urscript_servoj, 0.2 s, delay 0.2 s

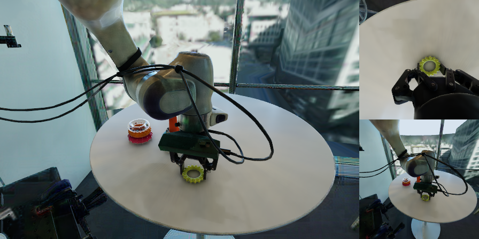R joints -19 23 5 -131 -5 154 -42, 517 -122 7, 0 0 -100, -55 84 0, 66. Camera 223 -436 420, 55 69 -47, 78 -63 -3
servoj([-0.3363, 0.4064, 0.0956, -2.2792, -0.0852, 2.6831, -0.7272])
rq_move(62)

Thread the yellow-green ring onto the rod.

servoj([-0.3404, 0.3994, 0.1021, -2.2823, -0.0764, 2.6743, -0.7284])
rq_move(118)
